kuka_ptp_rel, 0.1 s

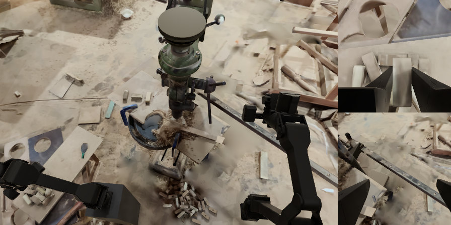R joints -1 70 72 -45 -1 -1, 351 -313 275, 74 0 -67, 1 -100 0, 86. L joints 84 141 74 -3 9 23, 77 759 -138, 20 32 -93, 85 -52 0, 19. Camera -109 27 979, 51 3 -86, 8 -100 1

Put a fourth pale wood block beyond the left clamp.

L: PTP_REL {A1 -2.18, A2 -2.81, A3 -1.87, A4 -1.04, A5 -0.05, A6 0.10}
L: GRIP(0.0)
